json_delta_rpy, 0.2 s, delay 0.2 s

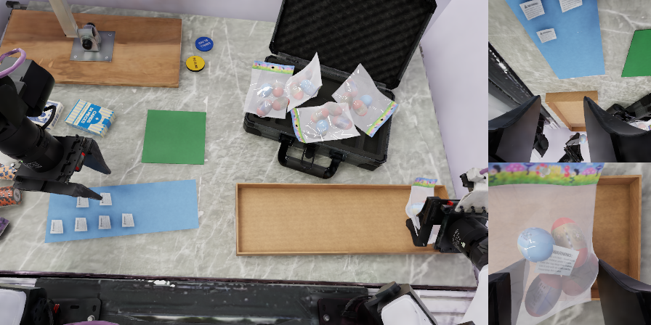R 176 -430 73, 71 0 -70, -1 -100 -1, 68. L 221 212 132, -6 -21 -98, 99 -17 -2, 46. Camera 13 4 707, 41 -9 -91, 0 -100 9

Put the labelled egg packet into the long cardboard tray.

{"right": {"position": {"x": 1.1, "y": -4.0, "z": -12.0}, "rotation": {"roll": -0.4, "pitch": -0.5, "yaw": -0.3}, "grip": 0.71}, "left": {"position": {"x": -2.8, "y": 12.2, "z": -5.6}, "rotation": {"roll": 1.6, "pitch": -0.5, "yaw": 1.9}}}
